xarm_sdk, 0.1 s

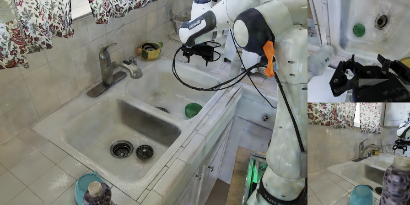R 419 -536 94, 1 -24 -97, 100 5 0, 88. Camera 194 579 733, 30 -72 -62, -92 -39 0
arm.set_servo_cartesian([419.2, -535.6, 94.1, -179.9, 14.0, 92.9])
arm.set_gripper_position(847)

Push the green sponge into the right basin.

arm.set_servo_cartesian([420.8, -537.8, 93.2, -179.8, 14.1, 93.0])
arm.set_gripper_position(849)
